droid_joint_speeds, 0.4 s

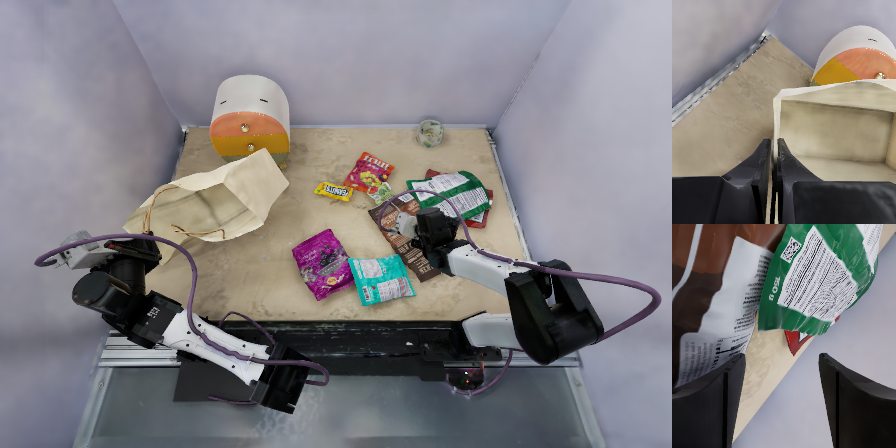R joints 20 78 27 3 31 -61, 309 -312 58, 70 -29 -66, 62 -21 75, 60. L joints 68 22 23 -6 47 -27, 201 433 238, 93 35 -8, 34 -79 51, 4. Camera -108 12 857, 48 0 -88, 0 -100 0

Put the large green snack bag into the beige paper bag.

[0.00, 0.01, 0.02, -0.02, 0.00, 0.01, 0.32, 0.00, 0.01, 0.00, 0.00, 0.00, 0.00, 1.00]
